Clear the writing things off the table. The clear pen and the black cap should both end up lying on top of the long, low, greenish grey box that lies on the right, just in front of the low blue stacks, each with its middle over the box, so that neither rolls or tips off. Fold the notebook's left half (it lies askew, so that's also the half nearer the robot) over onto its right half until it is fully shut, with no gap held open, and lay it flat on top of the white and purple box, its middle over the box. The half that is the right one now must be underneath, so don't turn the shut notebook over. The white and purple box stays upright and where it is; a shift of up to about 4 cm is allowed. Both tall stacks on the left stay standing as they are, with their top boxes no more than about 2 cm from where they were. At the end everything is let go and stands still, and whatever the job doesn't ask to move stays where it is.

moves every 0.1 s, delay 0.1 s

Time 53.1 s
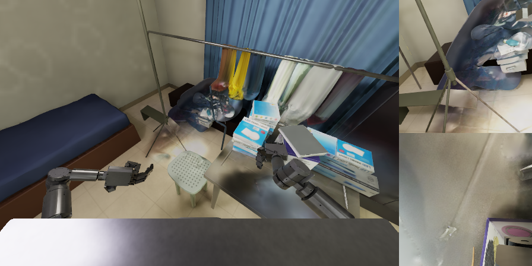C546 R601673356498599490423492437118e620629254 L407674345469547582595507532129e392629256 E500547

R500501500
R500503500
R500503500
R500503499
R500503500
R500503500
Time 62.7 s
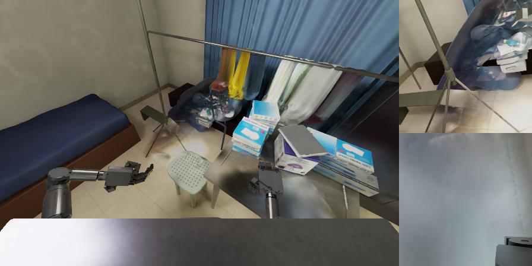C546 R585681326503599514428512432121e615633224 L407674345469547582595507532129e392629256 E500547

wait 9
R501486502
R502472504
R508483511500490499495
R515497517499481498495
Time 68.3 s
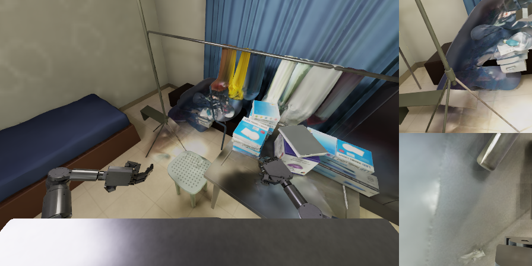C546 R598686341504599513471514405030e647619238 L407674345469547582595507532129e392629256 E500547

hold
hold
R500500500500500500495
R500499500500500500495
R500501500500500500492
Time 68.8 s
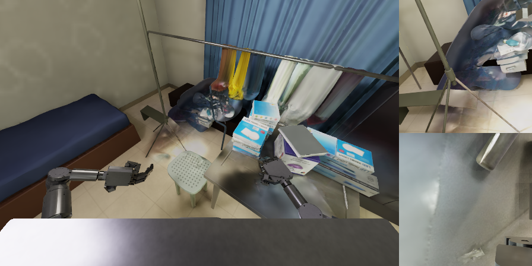C546 R598685341505599513471514405027e647619238 L407674345469547582595507532129e392629256 E500547

R500503500500500500495
R500504500500500500492
R500504500500500500492
R500503500500500500495
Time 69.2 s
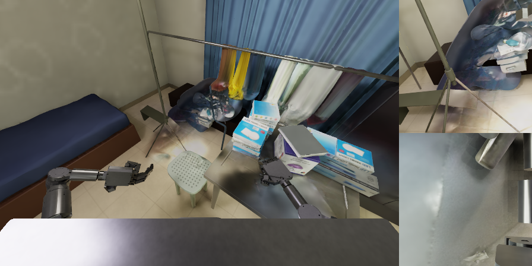C546 R599687340505599513471514405010e647620238 L407674345469547582595507532129e392629256 E500547

R500503500500500500495
hold
hold
hold
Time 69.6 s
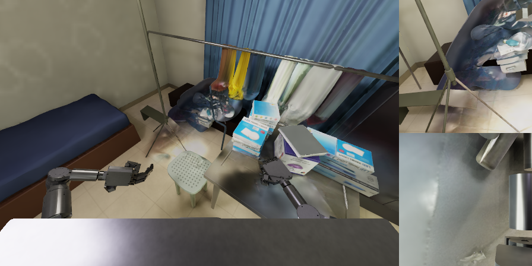C546 R599687341504599514471514405004e646620239 L407674345469547582595507532129e392629256 E500547

R500499500
R500495500
R500492500
R500491500
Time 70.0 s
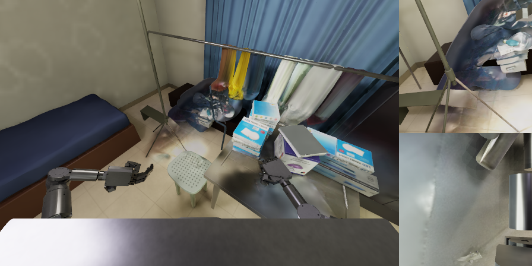C546 R598686341504599514471514405004e647620239 L407674345469547582595507532129e392629256 E500547

R500490500
R501491499
R503492497
R504494496
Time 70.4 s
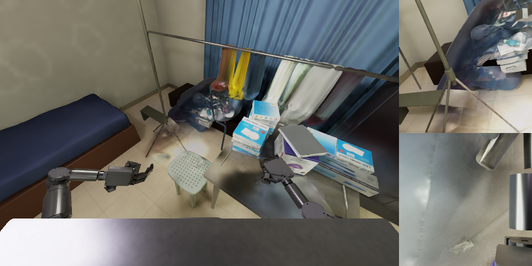C546 R598682341504599513471514405004e649618238 L407674345469547582595507532129e392629256 E500547

R505496496
R503499497
hold
hold
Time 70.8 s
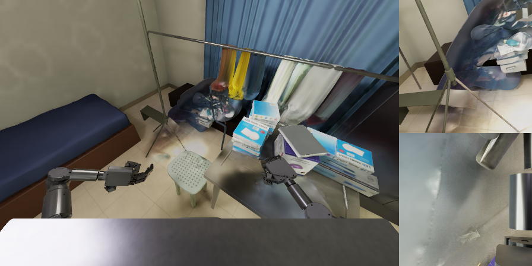C546 R600681339504599513471514405003e650617237 L407674345469547582595507532129e392629256 E500547

hold
R504497496500506500500
R508494492500513500500
R510492487500518501500
R511492484500520501500
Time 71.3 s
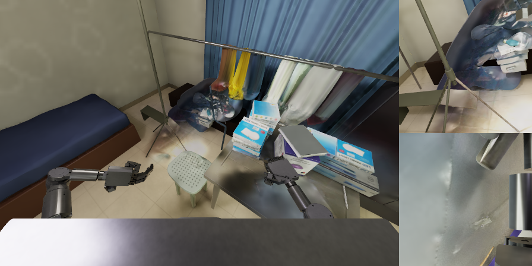C546 R603678337507599513459515410003e647619233 L407674345469547582595507532129e392629256 E500547

R512492484500521501500
R512491484500521501500
R516491482500520501500
R520491481500519501500
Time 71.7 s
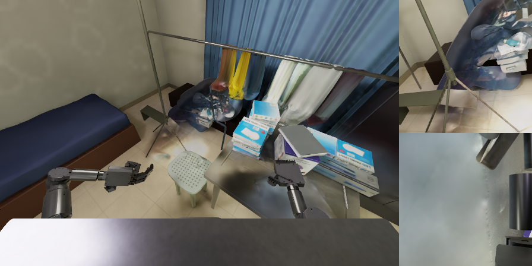C546 R609674330511599510433515427003e637625225 L407674345469547582595507532129e392629256 E500547

R527491479500515501500
R534492477500512501500
R543493474500508500500
R548493472500506500500
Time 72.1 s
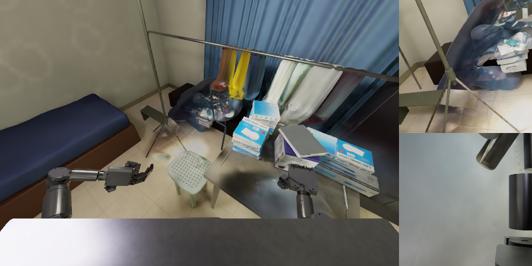C546 R622670321511599508419514443003e635624217 L407674345469547582595507532129e392629256 E500547

R552494470499505499500
R553494469499503499500
R553494473499503499500
R555495477499503499500
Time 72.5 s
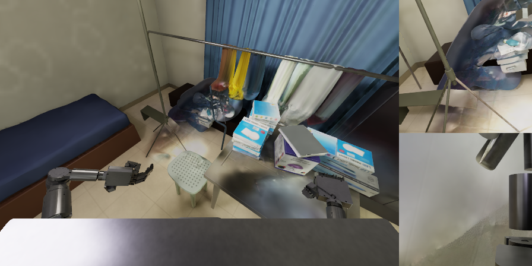C546 R645667308512599507415514449003e649612207 L408674345469547582595507532129e392629256 E500547

R556495487e533461500
R555495495499501499500e529464507
R556496506
R558498514
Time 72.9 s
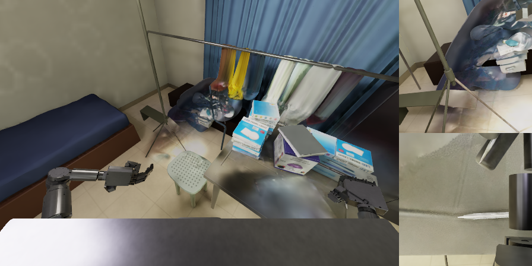C546 R669665304512599507413514452003e661596206 L408674345469547582595507532129e392629256 E500547

R557498518
R557497520
R557497522
R557497523e505499519
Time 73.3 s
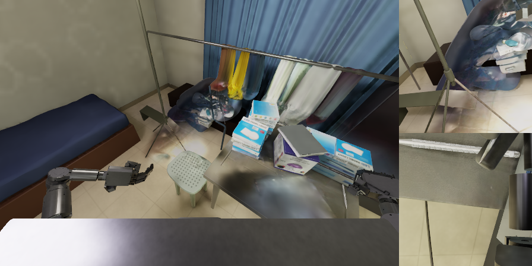C546 R694664311512599506413514452003e667588214 L408674345469547582595507532129e392629256 E500547

R552504529e503507529
R545512535
R535513534
R527512530
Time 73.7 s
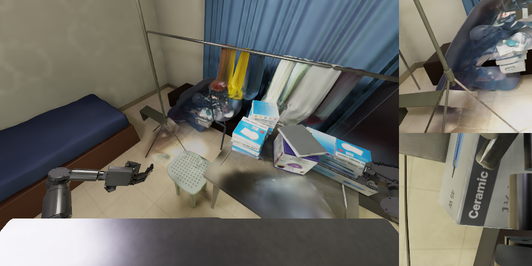C546 R716667324513599506413514452003e669590227 L407674345469547582595507532129e392629256 E500547

R514509517
R502508504
R499506501
R500504501
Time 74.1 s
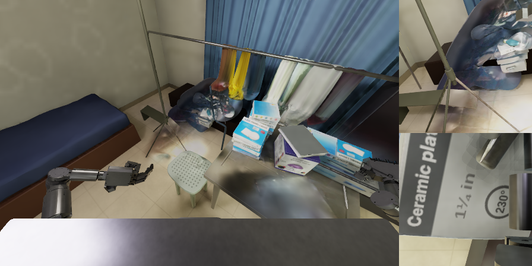C546 R721671330513599506414514451003e667595235 L407674345469547582595507532129e392629256 E500547

R500502500501501500507
R500500500501501500507
R500500500500500500508
R500499500500500500507
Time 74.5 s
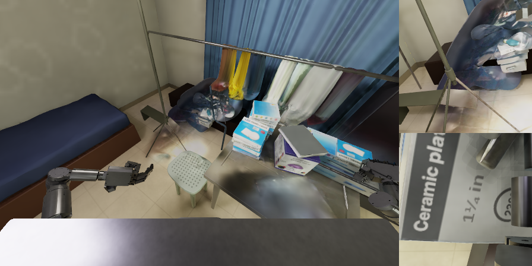C546 R721672330513599506413514452006e667596235 L407674345469547582595507532129e392629256 E500547

R500499500500500500506
R500499500500500500505
R500498500500500500506
R500498500500500500505
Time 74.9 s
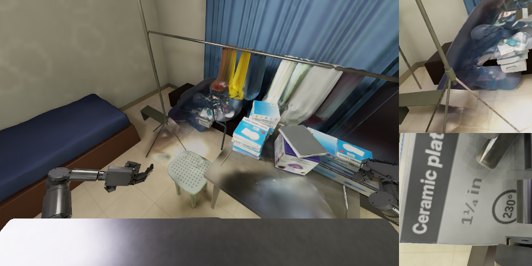C546 R720672330513599507413514452011e667596235 L407674345469547582595507532129e392629256 E500547

R500498500500500500509
R500498500500500500507
R500497500500500500509
R500495500500500500508
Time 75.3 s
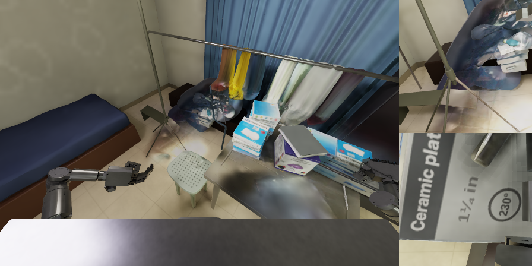C546 R720671330513599507413514452021e668595235 L407674345469547582595507532129e392629256 E500547

R498484496
R496473492
R491480489500507502500
R487490487500514503500
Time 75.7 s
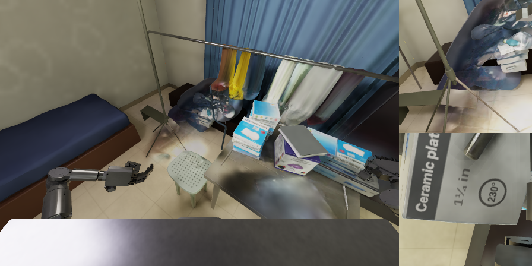C546 R720663328514599506412515455026e670589231 L408674345469547582595507532129e392629256 E500547

R490497494501509503500
R496500499
hold
hold
